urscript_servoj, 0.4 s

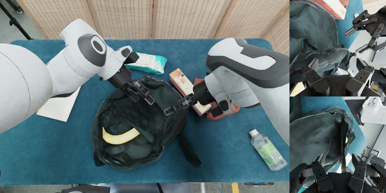R joints 3 0 -2 -142 49 111 67, 382 -88 191, -28 70 -66, -50 49 72, 61. L joints -28 5 18 -133 -50 109 4, 400 17 207, -36 -65 -67, -33 -58 74, 85. Camera 165 -9 841, 37 4 -93, 9 -100 0
servoj([0.0579, 0.0056, -0.0407, -2.4761, 0.8549, 1.9392, 1.1627]) # right
rq_move(71) # right
servoj([-0.4878, 0.0821, 0.3128, -2.3292, -0.8687, 1.8981, 0.0623]) # left
rq_move(0) # left

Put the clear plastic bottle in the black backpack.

servoj([-0.0134, -0.0906, -0.1028, -2.5281, 0.6918, 1.9349, 1.1869]) # right
rq_move(20) # right
servoj([-0.4861, 0.0811, 0.3118, -2.3306, -0.8687, 1.8981, 0.0623]) # left
rq_move(1) # left
